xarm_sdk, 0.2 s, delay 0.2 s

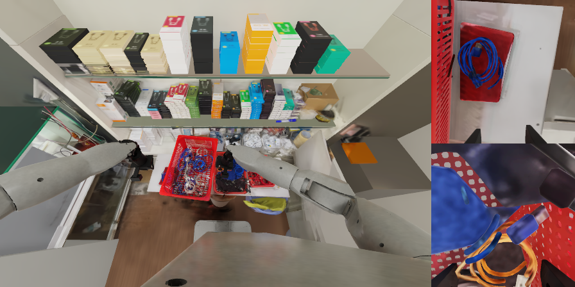R 482 30 68, -9 23 -97, 9 97 23, 57. L 426 441 193, -6 -7 -100, -4 100 -7, 31. Base. Head 0 60. Camera 157 61 934, 51 1 -86, 2 -100 0
right.set_servo_cartesian([482.3, 29.6, 67.8, 166.9, -6.2, 176.0])
right.set_gripper_position(541)
left.set_servo_cartesian([425.6, 440.8, 193.3, -176.1, -3.6, -178.1])
left.set_gripper_position(291)
base.move(0.0, 0.0, 0.0)
head.move(0.0, 60.4)

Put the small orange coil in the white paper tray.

right.set_servo_cartesian([481.2, 30.7, 64.8, 167.0, -6.1, 176.2])
right.set_gripper_position(550)
left.set_servo_cartesian([425.6, 440.8, 193.3, -176.0, -3.5, -178.1])
left.set_gripper_position(293)
head.move(0.0, 60.5)
